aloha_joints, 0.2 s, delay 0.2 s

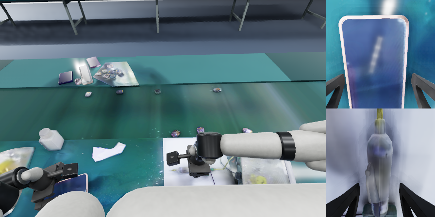R joints -36 36 -82 -116 -10 72 -40, 330 -57 21, 0 0 -100, 100 1 0, 51. L joints 52 50 51 -125 -18 1 -85, 265 425 20, 4 -20 -98, -95 -30 2, 89. Torso joints 640. Base. Camera 63 58 630, 70 0 -71, -1 -100 -2
[0.915, 0.868, 0.893, -2.175, -0.319, 0.011, -1.487, 0.99, -0.626, 0.624, -1.429, -2.021, -0.182, 1.252, -0.697, 0.56, 0.640, 0.000, 0.000, 0.000]

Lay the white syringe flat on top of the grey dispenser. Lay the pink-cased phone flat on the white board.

[0.896, 0.837, 0.880, -2.170, -0.353, -0.005, -1.487, 0.94, -0.620, 0.616, -1.429, -2.010, -0.186, 1.246, -0.692, 0.41, 0.640, 0.000, 0.000, 0.000]
